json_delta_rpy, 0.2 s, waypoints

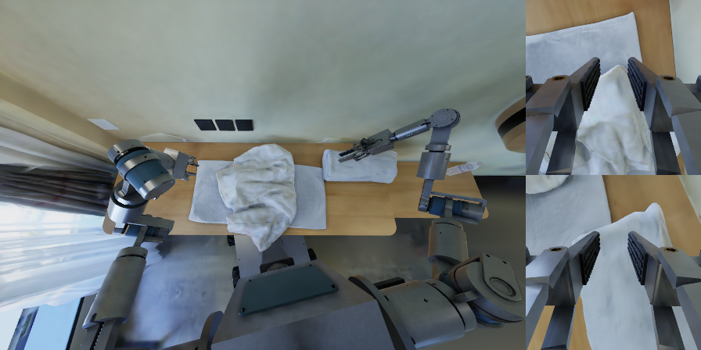R 469 -453 142, 9 50 -86, 84 -51 -21, 31. L 513 257 267, 26 5 -97, 87 -45 21, 31. Camera 246 20 874, 28 -6 -96, -21 -98 0

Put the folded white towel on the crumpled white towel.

{"right": {"position": {"x": 1.5, "y": -2.3, "z": -1.0}, "rotation": {"roll": -0.1, "pitch": -0.3, "yaw": 0.0}, "grip": 0.32}, "left": {"position": {"x": 1.0, "y": -0.5, "z": -0.2}, "rotation": {"roll": 0.0, "pitch": 0.0, "yaw": 0.2}}}
